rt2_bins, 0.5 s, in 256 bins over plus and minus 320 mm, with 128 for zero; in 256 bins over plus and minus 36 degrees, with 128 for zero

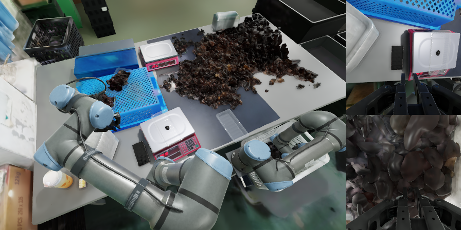R -81 -830 -401, 0 0 -100, -100 0 0, 16. L 326 332 361, 3 -26 -97, 10 -96 26, 16. Camera -90 207 1055, 47 -19 -86, -37 -93 0

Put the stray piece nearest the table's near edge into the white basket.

0 128 128 126 128 128 128 201 128 128 128 128 128 128 209
